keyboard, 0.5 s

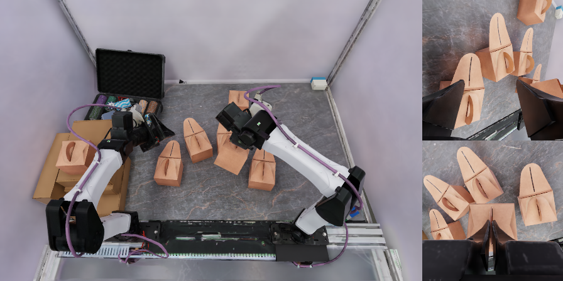R 87 711 411, 12 79 60, 89 19 -42, 4. L -200 784 463, 45 62 64, 76 -65 10, 84. Camera 952, -2 87 50, 100 2 0

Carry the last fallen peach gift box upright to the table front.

R> a16 f34 s46 i8 q8 l8 x4
